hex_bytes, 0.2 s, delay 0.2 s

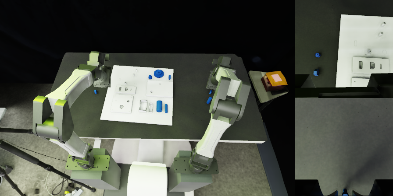R 353 848 565, 16 90 42, 95 -1 -33, 26. L -226 766 542, 1 84 55, 100 0 -2, 31. Camera 878, -1 85 52, 100 1 0

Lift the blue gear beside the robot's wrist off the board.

8487967748378BD7EDA65800800800800800800982
